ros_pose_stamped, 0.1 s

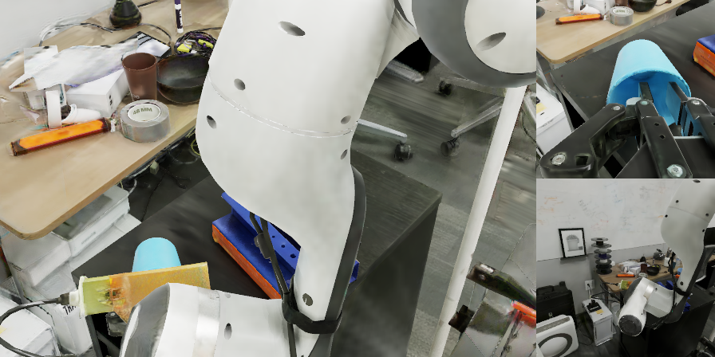R 543 192 54, 68 -63 -37, -68 -73 1, 22. Camera 87 566 735, 46 -60 -65, -80 -60 0
pose: {position: {x: 0.5429, y: 0.1923, z: 0.0539}, orientation: {x: 0.771, y: -0.298, z: 0.523, w: 0.209}}
gripper: {position: 0.0216}

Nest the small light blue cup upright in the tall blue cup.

pose: {position: {x: 0.5544, y: 0.1905, z: 0.0399}, orientation: {x: 0.772, y: -0.300, z: 0.520, w: 0.206}}
gripper: {position: 0.0218}
